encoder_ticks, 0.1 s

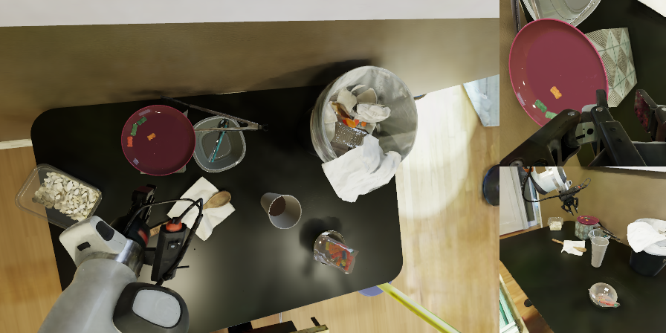R joints 23 29 -3 -109 -40 154 -18, 678 219 220, 44 -16 -88, -84 28 -47, 31. Camera 761 100 821, -6 -20 -98, -7 -98 21
2314,2375,2010,811,1594,3798,1847,31

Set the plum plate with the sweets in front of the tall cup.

2301,2416,2013,830,1578,3849,1824,31
